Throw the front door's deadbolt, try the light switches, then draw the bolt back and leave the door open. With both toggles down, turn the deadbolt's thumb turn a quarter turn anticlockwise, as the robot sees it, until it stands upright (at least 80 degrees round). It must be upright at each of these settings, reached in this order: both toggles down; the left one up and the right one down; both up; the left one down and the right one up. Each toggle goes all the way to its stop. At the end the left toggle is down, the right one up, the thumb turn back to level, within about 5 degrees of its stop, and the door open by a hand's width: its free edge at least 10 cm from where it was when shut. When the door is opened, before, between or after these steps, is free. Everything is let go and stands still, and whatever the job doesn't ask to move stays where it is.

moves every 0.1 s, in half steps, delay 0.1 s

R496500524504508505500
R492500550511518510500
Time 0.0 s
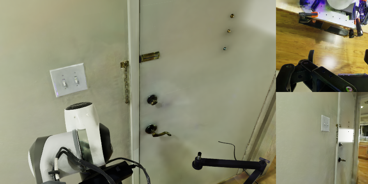C537 R470691347512595470416494446083e497615254

R487500592520534520500
R484500624524546529500
R487498646527554531500
R491496658528558533500
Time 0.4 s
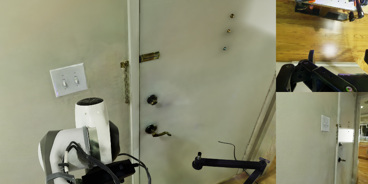C537 R468692360497598481409490460083e496615256

R495496658528560533500
R499496657528560533500
R506498653528560533500
R511498651528560533500
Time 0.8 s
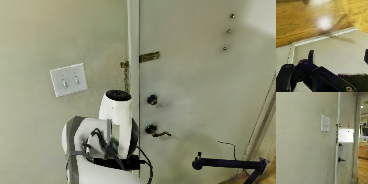C537 R468692383477597501404477485083e495613263

R519498647528560533500
R524500645530560532500
R531502640531560534500
R537506635528558533500
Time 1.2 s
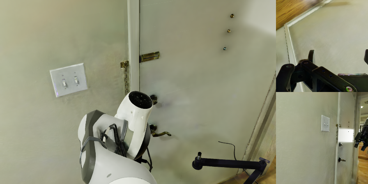C537 R471691408463588530410459510083e494611271

R544510630528558533500
R547510628528558533500
R551512626530556532500
R557512626531556530500
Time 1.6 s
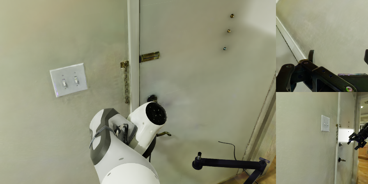C537 R477691425460576552423442527083e493611279

R565512624531554530500
R571508628530554528500
R578504627529552526500
R564502603522540514500
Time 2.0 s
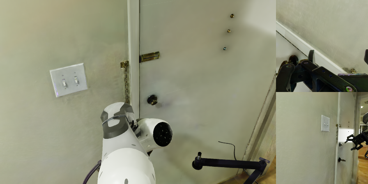C537 R485692441465559573446424536083e490611290

R568500605524540513500
R577498612525546517500
R590498622530552522500
R605502626530556522500
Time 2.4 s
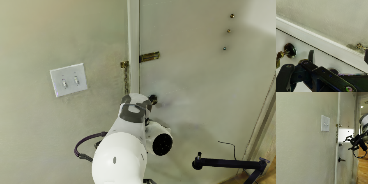C537 R497692456479543588468412536083e485615305

R612506625530556522500
R600506608525546517500
R586506593521538512500
R558502564513524505500
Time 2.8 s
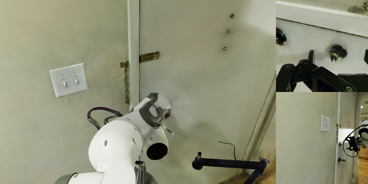C537 R509693468495531595486406530083e481619315

R534498542509512500500
R518494525504506498500
R513492514
R513492509
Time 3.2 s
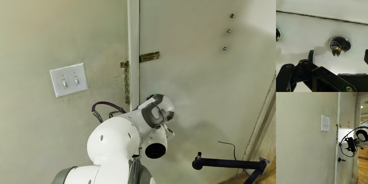C537 R511694472499529596488405528083e479622321

R512494508
R511498506
R506502504
R503504501
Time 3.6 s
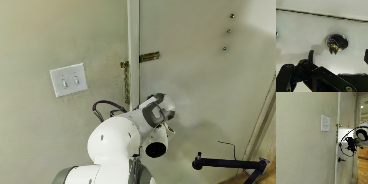C537 R513693473500527596488404527083e479622321

hold
hold
hold
hold
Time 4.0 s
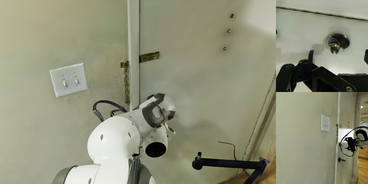C537 R513693473501528596488405528083e479622322

hold
hold
hold
R503502507503494501462
R509504516504490505462
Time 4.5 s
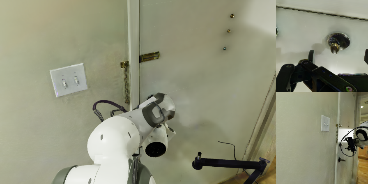C537 R513693474500528596488405528076e480623322

R513508529508484507465
R516514539509480511475
R510518546508478512484
R503522545506480513493
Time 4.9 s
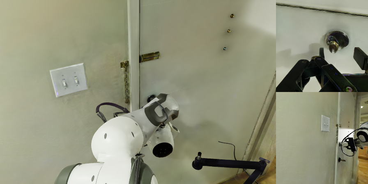C537 R517693478493523597488403522045e481624325

R495518537503484512500
R491516533502488510500
R489512529501490508500
R489508525501490506500
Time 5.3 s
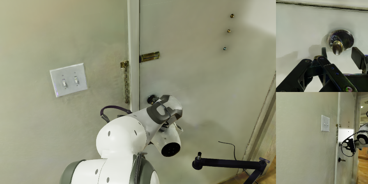C537 R517695482489521597490403520045e481627329

R490508522498492505500
R491508519498492505500
R491508515498494505460
R492508510498494505460
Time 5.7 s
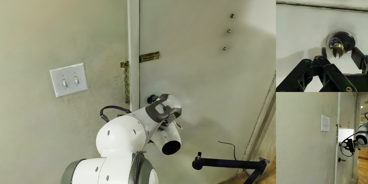C537 R516695484488521597489403520038e481629331

R492508506498494505460
R494508505498494505467
R493504503499494507475
R494502505501494506479
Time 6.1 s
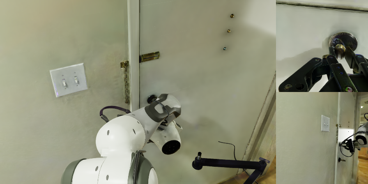C537 R516696484487521597489403520021e481629332

R494502505501496506479
R494502505501496506479
R494502505501496506490
R494502505501496506490
R494502505501496506490
R494502505501496506490
R494502505505494491490
R494502505512492477490
R495500504518490463490
R495500504521490455490
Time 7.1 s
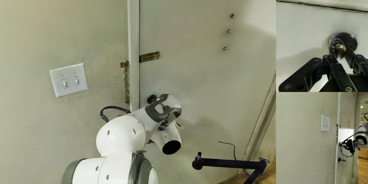C537 R516696484487520597481403517021e481629332

R495500504522490452490
R495500504523490450490
R495500504523490448490
R495500504523490448490
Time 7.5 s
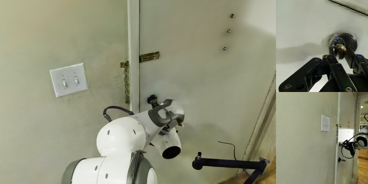C537 R517696485487512598455411505021e480630332

R495502504523492448490
R495502504523492448490
R495502504520492447490
R495502504520492447490
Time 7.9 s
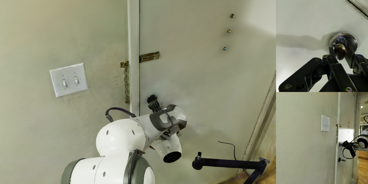C537 R517696485486506599437423496021e479631334

R495502504520494447490
R495502504520494447490
R495502504519494445490e496510511
R494502505519494445490e499510512
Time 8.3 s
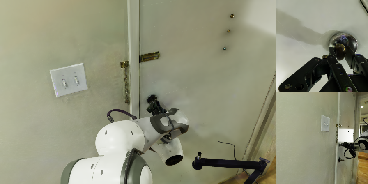C537 R517695485484502599419442488021e479632335

R495502504519496445490
R495502502519496445490
R495502502519496445490
R495502502517496446490
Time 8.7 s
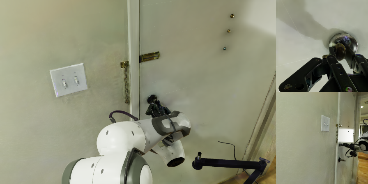C537 R517695485482497598406470482021e478633336

R495502502517498446490
R495502502517498446490e500510511
R495502502520498447490e502510510
R495502502522498446490
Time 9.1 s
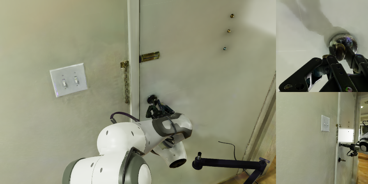C537 R517695485480495598402493480021e478634337

R495502502516498462490
R495504502512500477490
R495504502506500489525
R495504502505500491525
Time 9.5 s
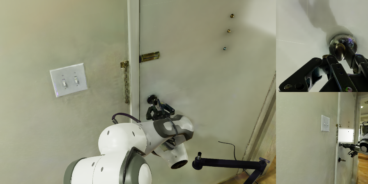C537 R517695485479492598402508480025e478635338

R495504502503500492525
R495504502505498496517
R494500501504498498508
hold
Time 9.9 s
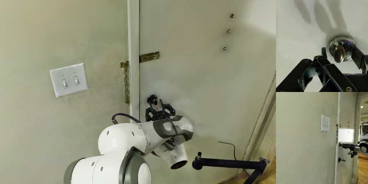C537 R517696485479491597403511480046e478635338

hold
R500496500
R502496499
hold
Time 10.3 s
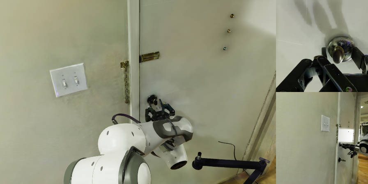C537 R516696486478491597403511479045e478636338

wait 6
R501496488490506502500
R500494480480512505500
R499492470470520507500
R493486459462522508500
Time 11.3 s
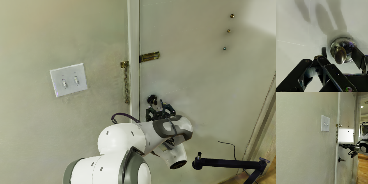C537 R518696485485499599401509485045e477633335

R488484450460524509500
R488484444458522510500
R491488441458522510500
R495492441458522510500
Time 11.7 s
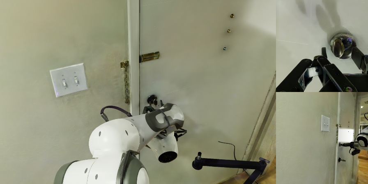C537 R517694480496515599400504496045e477627329

R484492441469512523500
R474490442478502534500
R453490440483494549500
R439496433485490559500
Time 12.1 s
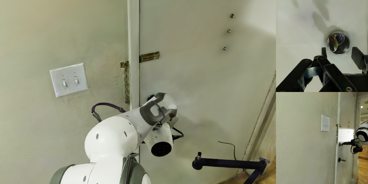C537 R514692475497527596401489500045e478623322

R419492429486490566460
R403484426487488568460
R382474424488486571460
R370468423488484571467
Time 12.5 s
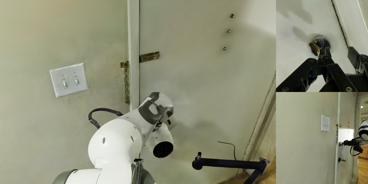C537 R502690468484530594409458498024e481618314

R363460422488484571476
R358456420488484571485
R352448420488484571494
R348442422487484572500
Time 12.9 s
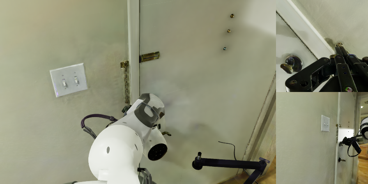C537 R482683461468525591430429495000e484614305

R347436424487484572500
R349432428486484570500
R356426434486486570500
R363424439487488572500
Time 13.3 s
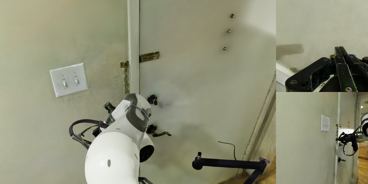C537 R459672454454516587459409495000e487612297

R372424446487488572500
R379426452487488572500
R393432458489490553500
R405438466492494535500
